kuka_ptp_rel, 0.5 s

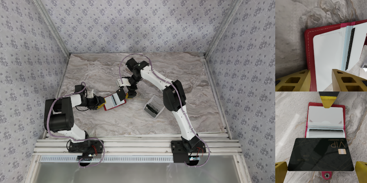R joints 39 133 120 -64 -36 -73, 327 84 103, -23 57 -79, 91 42 3, 85. L joints 7 92 36 -20 44 -20, 277 229 20, 27 -65 -71, 27 -65 71, 24. Camera -167 -1 955, 50 0 -87, 0 -100 0

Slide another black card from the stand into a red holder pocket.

R: PTP_REL {A1 0.08, A2 1.20, A3 -2.91, A4 5.60, A5 -1.49, A6 2.36}
R: GRIP(81.7)
L: PTP_REL {A1 0.00, A2 0.00, A3 -0.02, A4 0.06, A5 0.03, A6 -0.02}
L: GRIP(23.0)
